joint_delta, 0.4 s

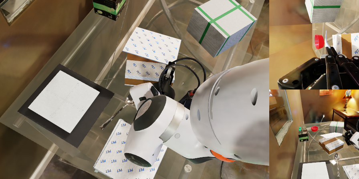R joints -17 10 35 -153 -136 115 73, 549 35 174, 90 -37 -24, -23 9 -97, 3. Camera 151 201 801, 45 -6 -89, -3 -100 6

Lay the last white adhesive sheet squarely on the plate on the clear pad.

R520479518495546504489497
